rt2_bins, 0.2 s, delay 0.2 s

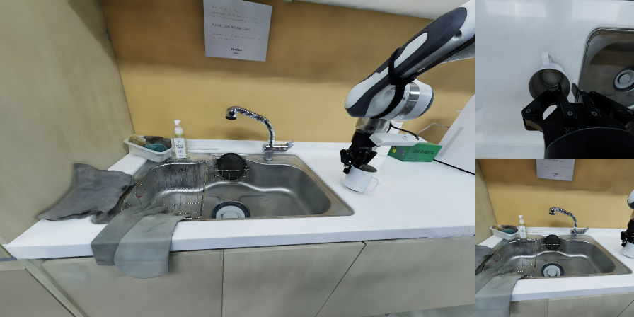R 583 -176 371, -1 -1 -100, 0 100 -1, 31. Camera 125 363 662, 88 -14 -45, -13 -99 6

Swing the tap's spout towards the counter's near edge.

0 130 128 161 128 128 128 166
